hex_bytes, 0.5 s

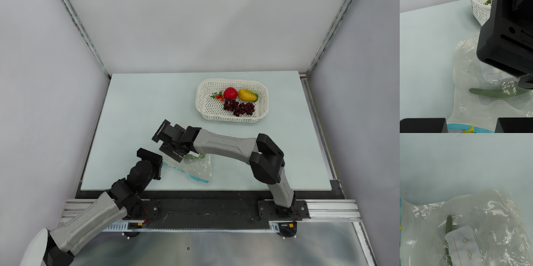R -97 851 416, -29 83 48, 54 -27 80, 73. L -205 894 360, 29 48 83, 93 6 -37, 12. Camera 955, -3 87 50, 100 3 0

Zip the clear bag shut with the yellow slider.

7E97F28257FB7FC8110008008828037907EA7FEFFF
